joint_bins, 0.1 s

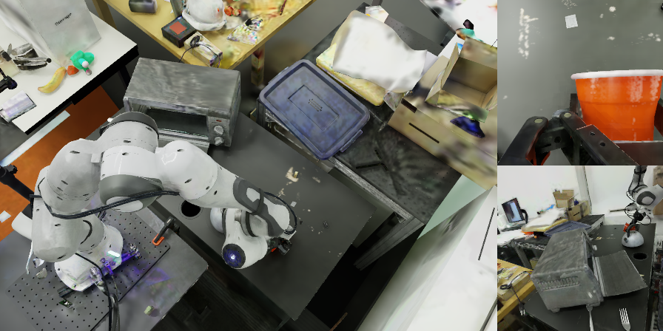R joints -39 33 -9 -123 103 151 41, 422 -419 37, 61 -5 -79, -8 -100 0, 68. Camera 58 -586 1299, 35 29 -89, 64 -77 0

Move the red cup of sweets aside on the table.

128 128 128 128 128 128 128 193
